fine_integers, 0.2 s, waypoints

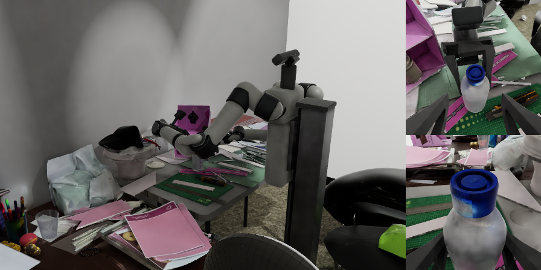R 420 21 115, 14 96 -26, 99 -15 -1, 53. L 440 80 212, -28 -83 -48, -95 31 1, 55. Camera -665 1463 871, 56 -76 -34, -81 -59 0
41977,2082,11480,-15267,-13053,-11561,5300,44043,8045,21237,12696,-17512,7454,5478

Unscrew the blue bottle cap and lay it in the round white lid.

41978,2082,11490,-15265,-13048,-11562,1306,43386,5975,19783,12716,-17554,7514,5517
